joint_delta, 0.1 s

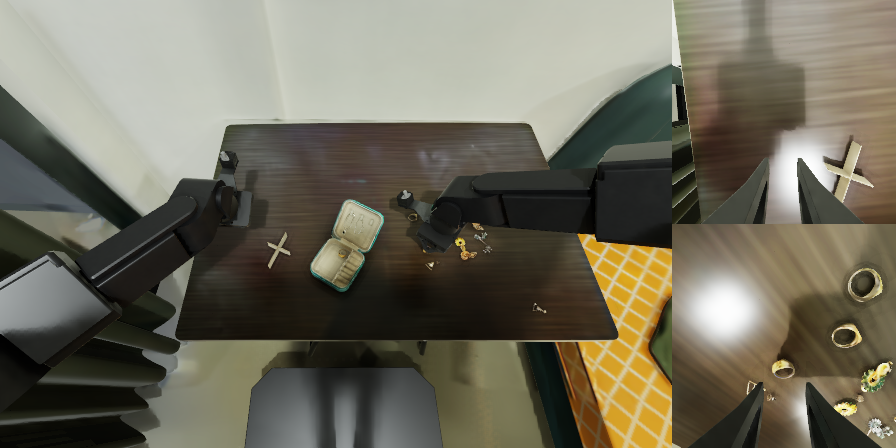R joints -58 33 107 -75 -71 -3 52, 515 -192 36, -1 0 -100, 78 -63 -1, 32. L joints 25 -34 -50 89 46 34 -59, 558 230 88, 37 -3 -93, -8 -100 0, 21. Torso joints 21. Base. Camera 221 24 637, 50 0 -87, 0 -100 0

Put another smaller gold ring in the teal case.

R503500499500510501505502 L500500500500500500500501 B500500500
